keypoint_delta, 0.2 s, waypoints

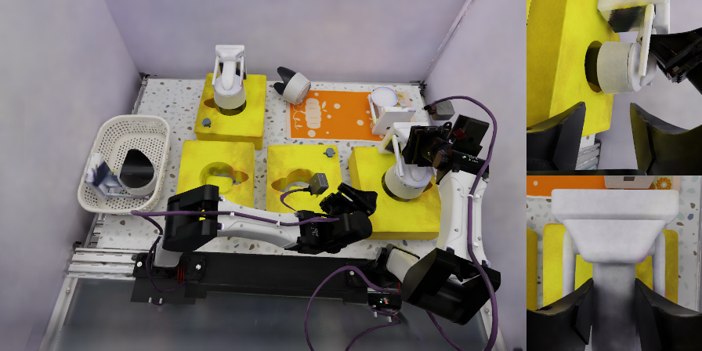R 408 698 450, -1 63 77, 100 -1 1, 40. L 258 712 313, 49 30 82, 38 -92 11, 47. Camera 893, -1 88 47, 100 1 0

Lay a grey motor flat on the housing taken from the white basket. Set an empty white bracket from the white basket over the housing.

R501504503539504497458505496 L500500500501496501498504500
